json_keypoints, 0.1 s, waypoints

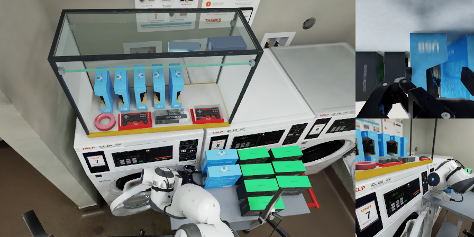R 425 -243 -133, 9 -91 -41, 100 9 1, 71. Camera 4 -12 1028, 58 -8 -81, -5 -100 7
{"arm": {"points": [415.2, -133.6, -83.4, 380.0, -246.5, -133.5, 471.0, -238.5, -132.3]}}

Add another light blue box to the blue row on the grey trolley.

{"arm": {"points": [414.5, -112.9, -70.9, 374.6, -225.6, -117.7, 465.5, -221.1, -117.5]}}
